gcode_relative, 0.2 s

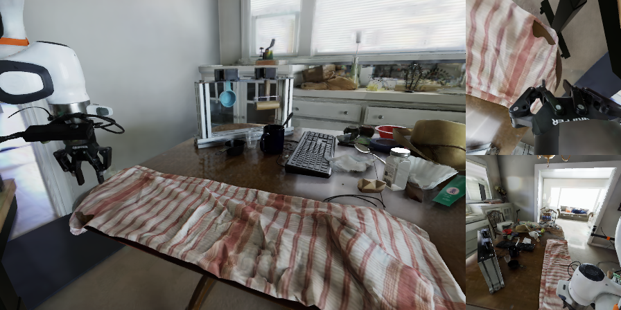R 264 180 39, 0 0 -100, -87 50 0, 50. Camera 276 -529 334, 51 78 -37, 83 -55 -3

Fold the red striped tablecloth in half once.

G91 G1 X0.4 Y0.4 Z0.0 A0.0 B0.0 C0.0 S49.8
